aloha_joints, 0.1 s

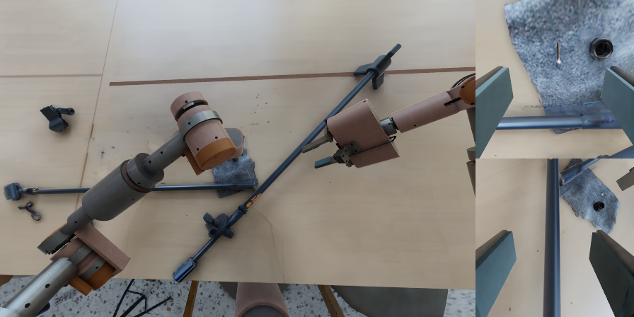R joints 143 -77 -118 -59 77 100 -120, 479 -122 117, -20 68 -70, 59 66 47, 50. L joints -127 -95 144 -84 -28 109 -59, 487 132 75, 1 1 -100, 1 -100 -1, 58. Camera 354 51 613, 23 4 -97, 1 -100 -4
[-2.220, -1.660, 2.516, -1.464, -0.486, 1.906, -1.038, 0.75, 2.503, -1.339, -2.063, -1.036, 1.351, 1.746, -2.102, 0.65]

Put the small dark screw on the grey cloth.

[-2.250, -1.661, 2.521, -1.479, -0.517, 1.938, -1.063, 0.77, 2.503, -1.339, -2.063, -1.036, 1.351, 1.746, -2.102, 0.63]
